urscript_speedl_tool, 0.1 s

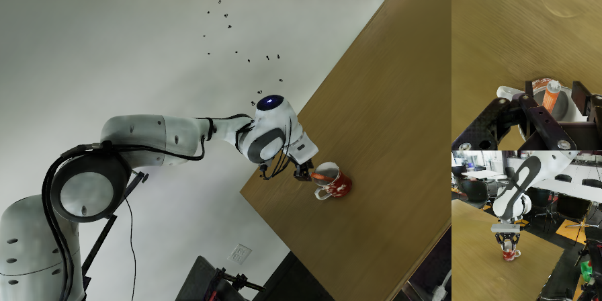R -194 586 545, -25 96 11, 46 2 89, 49. Camera 710, -46 44 77, 69 72 0

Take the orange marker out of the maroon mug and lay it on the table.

speedl(in_tool([-0.005, 0.000, 0.020, 0.01, 0.04, 0.02]), a=5)
rq_move(115)
